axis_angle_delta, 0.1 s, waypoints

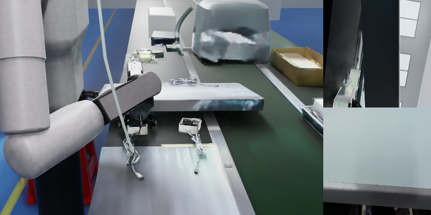R 209 118 22, -5 72 -69, 100 7 0, 70. L 102 149 80, 100 -1 -1, 1 18 98, 38. Camera 236 -973 506, 4 93 -36, 100 -4 0

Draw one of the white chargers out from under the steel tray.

right position: -0.2 0.6 -0.2; rotation: 0.79 -0.48 0.39 0.3; gripper: 6.8
left position: 0.0 0.0 0.0; rotation: -0.97 -0.23 0.03 0.1; gripper: 0.0
